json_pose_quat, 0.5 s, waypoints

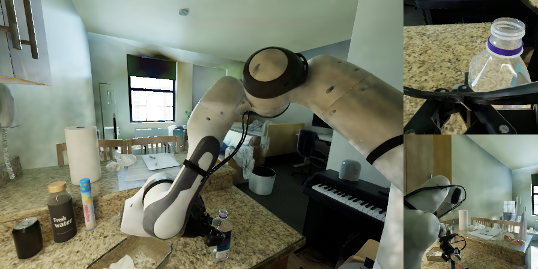R 383 140 103, -12 -92 -39, -99 13 0, 59. Camera -10 465 540, 85 -49 -19, -49 -87 3
{"arm": {"position": [0.383, 0.140, 0.103], "rotation": [0.416, 0.548, -0.626, 0.366], "gripper": 0.059}}

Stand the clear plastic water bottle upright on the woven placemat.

{"arm": {"position": [0.389, 0.142, 0.147], "rotation": [0.414, 0.553, -0.625, 0.365], "gripper": 0.019}}
